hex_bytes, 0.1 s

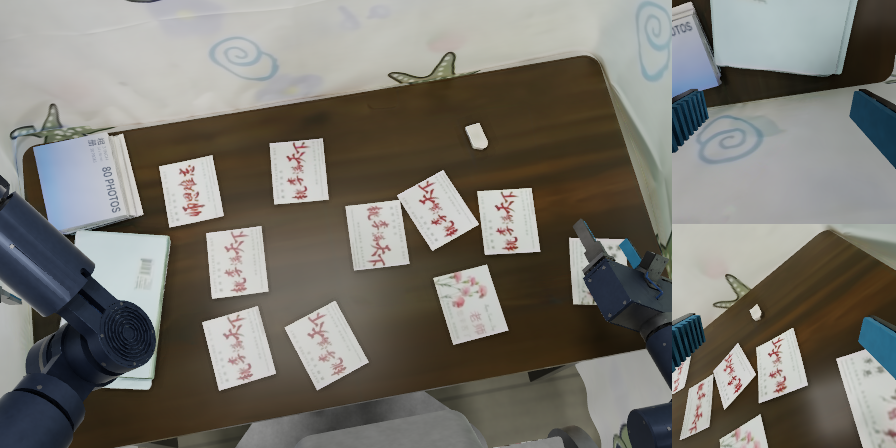R 384 1057 322, -19 46 87, 83 55 -11, 92. L -411 959 255, 2 100 0, 3 0 -100, 81. Camera 1211, 0 95 31, 100 0 0

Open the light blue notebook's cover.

7EF81A8447897C194902E87284D8967E980288B206
